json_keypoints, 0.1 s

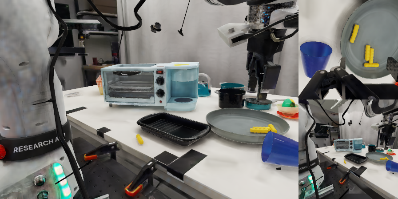R 475 -241 159, 23 12 -97, 77 58 25, 70. Camera -76 -405 286, 66 70 -26, 72 -69 -4
{"arm": {"points": [447.5, -255.2, 275.3, 439.7, -267.3, 148.0, 509.3, -214.8, 170.6]}}

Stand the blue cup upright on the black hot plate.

{"arm": {"points": [437.5, -287.9, 261.1, 412.8, -313.2, 136.7, 494.0, -262.3, 147.6]}}
